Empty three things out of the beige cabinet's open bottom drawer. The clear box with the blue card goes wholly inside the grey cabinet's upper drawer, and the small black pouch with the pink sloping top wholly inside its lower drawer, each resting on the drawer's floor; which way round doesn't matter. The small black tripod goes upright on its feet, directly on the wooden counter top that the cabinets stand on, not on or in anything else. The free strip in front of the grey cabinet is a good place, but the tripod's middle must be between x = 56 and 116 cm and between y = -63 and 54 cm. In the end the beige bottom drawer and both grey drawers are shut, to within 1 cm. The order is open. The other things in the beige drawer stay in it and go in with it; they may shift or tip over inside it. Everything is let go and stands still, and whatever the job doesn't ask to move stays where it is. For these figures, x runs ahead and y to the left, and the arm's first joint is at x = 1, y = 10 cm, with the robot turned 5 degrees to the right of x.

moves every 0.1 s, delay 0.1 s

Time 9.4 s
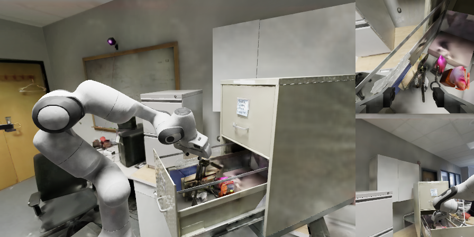C513 R519601446518590539583507444060e409519376

R511506494501497494500e506497505
R508503496500498497500e505498503
R503502498e503499501
hold
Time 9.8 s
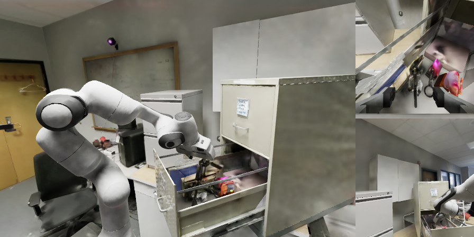C513 R522603444523589540585501448060e411518378

hold
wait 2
R503510505
R506520509
R509527513
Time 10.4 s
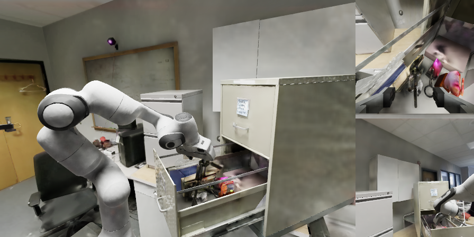C513 R523605445523589540585502448060e413517379

R508523511
R506516509
R505513507
R503509504
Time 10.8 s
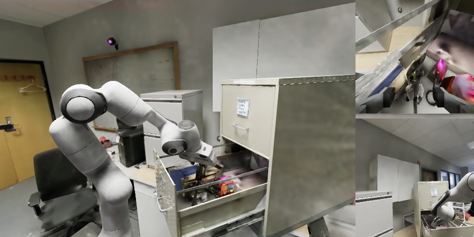C513 R525614449523589540585501448060e423515383

R503507504
R502506503
R503507504
R503507503
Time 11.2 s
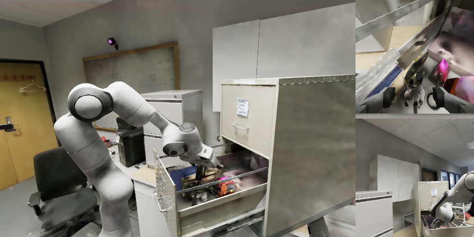C513 R526618451523589540585501448060e427514386

R503506503
R502506503
R502506503
R502503502501500500494
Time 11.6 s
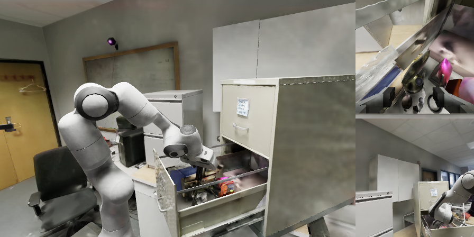C513 R527620452523589540585501448060e430514388

R501501501501500500494
R501499500500500500489
R500500501500500500489
R500500500500500500494
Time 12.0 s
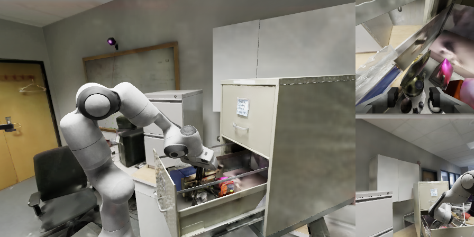C513 R527621452523589540586502448040e432514388

R500500500500500500489
R500500500500500500489
R500500500500500500489
R500500500500500500489
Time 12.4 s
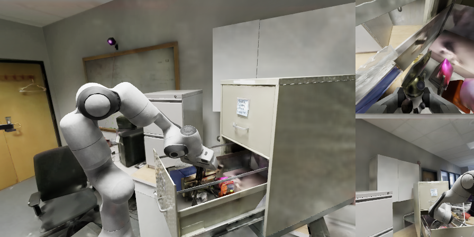C513 R527621452523589540586502448024e432514388

R500500500500500500494
R500500500500500500494
R500500500500500500494
R500500500500500500504
